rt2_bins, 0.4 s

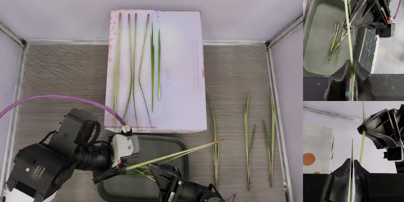R 228 -14 253, 29 94 15, -34 -4 94, 6. L 233 60 290, -17 -74 -64, -88 -18 44, 5. Camera 298 -5 851, 21 -2 -98, -1 -100 2

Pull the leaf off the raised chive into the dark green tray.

0 118 125 110 119 132 132 250 128 128 128 128 128 128 248
